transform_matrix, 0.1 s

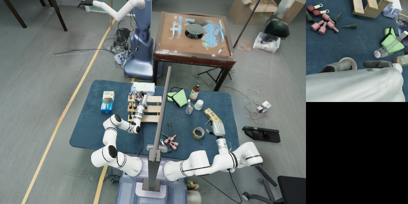R 340 -374 227, 36 55 -75, 92 -7 39, 26, tips -3 100 121, -12 126 142, -19 82 91, -37 86 78, -52 84 64. L 573 197 239, 61 79 -3, 77 -58 25, 13, tips -29 96 109, -25 112 151, -7 83 92, 3 93 75, 22 92 73. Camera -185 -1 1327, 54 4 -84, 10 -99 2
right matrix: -0.168 0.916 0.363 0.340 0.831 -0.066 0.552 -0.374 0.530 0.395 -0.751 0.227; gripper: 0.026; thumb: -0.003 0.100 0.121; index: -0.012 0.126 0.142; middle: -0.019 0.082 0.091; ring: -0.037 0.086 0.078; little: -0.052 0.084 0.064
left matrix: -0.187 0.771 0.609 0.573 0.175 -0.584 0.793 0.197 0.967 0.255 -0.025 0.239; gripper: 0.013; thumb: -0.029 0.096 0.109; index: -0.025 0.112 0.151; middle: -0.007 0.083 0.092; ring: 0.003 0.093 0.075; little: 0.022 0.092 0.073

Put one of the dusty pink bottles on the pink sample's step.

right matrix: -0.169 0.916 0.363 0.340 0.831 -0.066 0.553 -0.374 0.530 0.395 -0.750 0.227; gripper: 0.031; thumb: -0.003 0.100 0.120; index: -0.012 0.125 0.142
left matrix: -0.193 0.775 0.602 0.575 0.147 -0.584 0.798 0.199 0.970 0.243 -0.002 0.224; gripper: 0.000
